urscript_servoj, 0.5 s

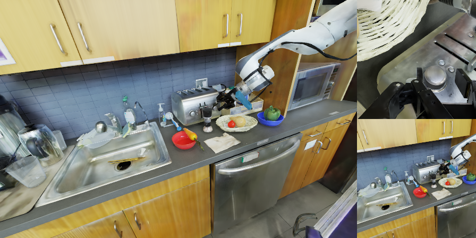R joints -61 54 58 -116 37 173 -38, 702 -20 115, 57 53 -62, 17 66 73, 49. Camera 77 559 451, 82 -38 -43, -46 -88 -12
servoj([-1.0666, 0.9349, 1.0187, -2.0193, 0.6410, 3.0226, -0.6705])
rq_move(109)

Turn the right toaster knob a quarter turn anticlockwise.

servoj([-1.0397, 0.9868, 1.0114, -1.9807, 0.6342, 3.0355, -0.6799])
rq_move(107)
